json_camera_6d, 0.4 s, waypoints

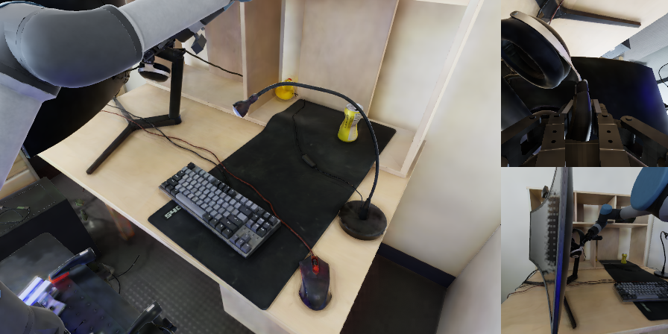R -307 -345 904, -83 44 36, -1 62 -78, 18. Camera 639, -3 -75 -66
{"arm": {"position": [-0.307, -0.345, 0.904], "rotation": [0.565, 0.646, 0.513, -0.005, 0.625, -0.781], "gripper": 0.018}}

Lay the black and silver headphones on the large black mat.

{"arm": {"position": [-0.305, -0.371, 0.761], "rotation": [0.669, 0.615, 0.418, -0.041, 0.592, -0.805], "gripper": 0.000}}
